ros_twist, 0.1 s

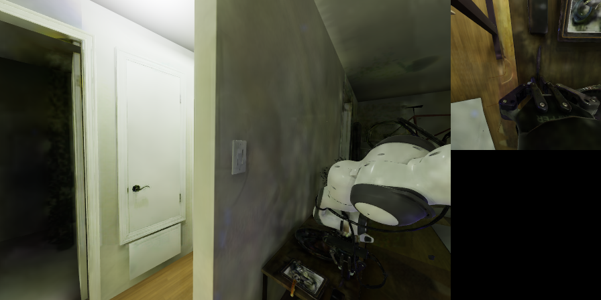R 402 416 17, -11 0 -99, 8 100 -1, 18. Camera -464 345 612, 71 70 -5, 70 -71 2

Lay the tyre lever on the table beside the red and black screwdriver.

twist: {linear: {x: -0.003, y: -0.002, z: 0.090}, angular: {x: 0.01, y: 0.02, z: 0.02}}
gripper: {position: 0.018}
